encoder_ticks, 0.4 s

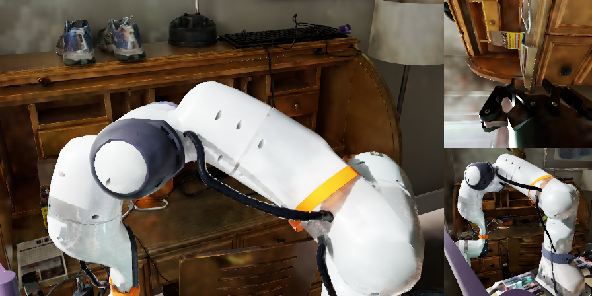R joints 39 62 9 -107 -135 93 76, 583 372 10, 100 -3 -2, -2 -1 -100, 72. Camera -272 450 715, 73 -53 -43, -58 -81 0
2490,2758,2152,836,507,3111,2907,72

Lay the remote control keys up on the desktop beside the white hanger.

2445,2599,2220,671,584,3153,2993,72
